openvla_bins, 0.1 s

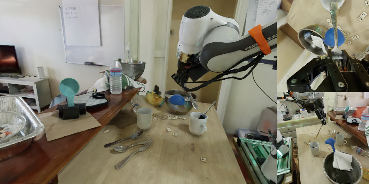R 210 -47 745, 11 54 83, -83 51 -22, 28. Camera 458, 3 -95 -32

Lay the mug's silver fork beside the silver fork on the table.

122 139 123 116 134 144 0
